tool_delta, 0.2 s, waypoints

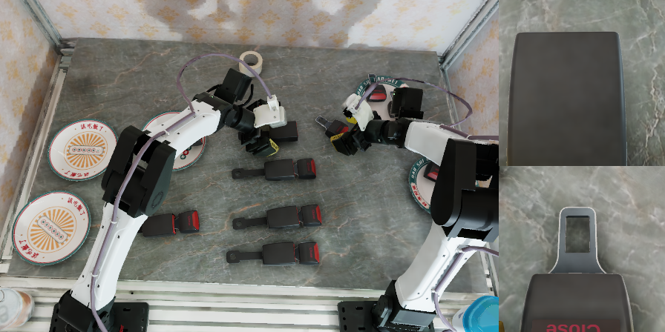R 267 811 458, -56 70 44, 62 0 78, 74. L 83 822 451, 76 65 3, 5 -1 -100, 80. Camera 839, 2 92 40, 100 -2 0

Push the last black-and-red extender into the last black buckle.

R494496509500499501501 L501498508503500500501
